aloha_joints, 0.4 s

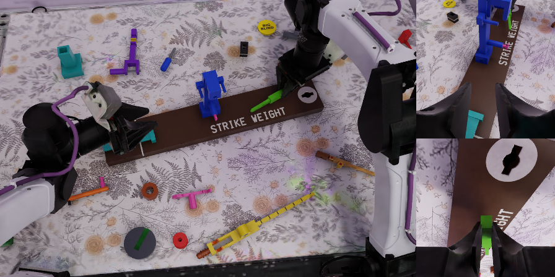R joints 11 129 112 -74 0 74, 410 -186 60, -2 0 -100, -88 -47 2, 12. L joints -11 80 26 43 50 8, 318 119 145, 49 -87 -11, -87 -49 1, 28. Camera -47 19 813, 42 -2 -91, -7 -100 -1
[-0.197, 1.399, 0.459, 0.747, 0.865, 0.135, 0.32, 0.199, 2.257, 1.958, -1.294, -0.005, 1.285, 0.14]

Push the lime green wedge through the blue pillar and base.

[-0.197, 1.399, 0.459, 0.747, 0.865, 0.135, 0.33, 0.290, 2.296, 1.960, -1.235, -0.006, 1.669, 0.00]
